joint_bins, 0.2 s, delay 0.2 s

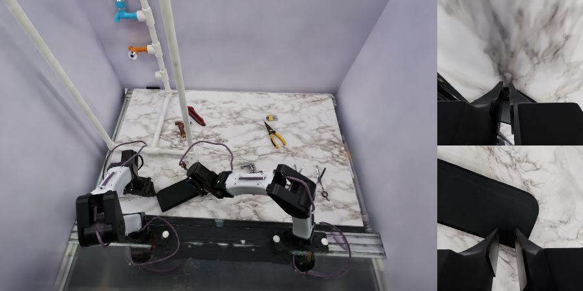R joints 67 108 64 -6 13 12, 201 99 42, 44 49 -75, 76 -64 2, 24. L joints 11 71 31 -47 0 -71, 164 304 20, 4 1 -100, 99 -14 4, 9. Camera -182 -9 999, 52 3 -85, 4 -100 -1

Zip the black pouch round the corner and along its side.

128 126 128 129 129 128 69 127 127 131 124 127 126 78
